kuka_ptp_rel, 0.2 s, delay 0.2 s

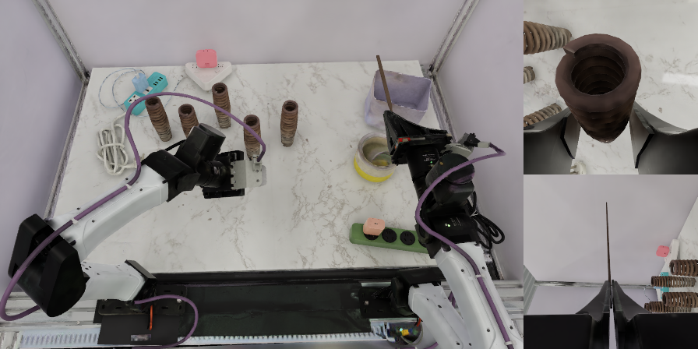R joints 6 38 32 8 3 89, 300 -237 324, 100 8 5, 5 -1 -100, 3. L joints -36 73 53 -34 10 54, 260 111 134, 36 -49 -79, -92 -5 -39, 47. Camera -184 15 936, 49 1 -87, 2 -100 -1

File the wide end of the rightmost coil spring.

R: PTP_REL {A1 -0.34, A2 -0.02, A3 0.20, A4 -0.37, A5 -0.53, A6 0.11}
R: GRIP(0.0)
L: PTP_REL {A1 -4.44, A2 5.07, A3 1.32, A4 -4.52, A5 -5.70, A6 3.96}
L: GRIP(2.6)
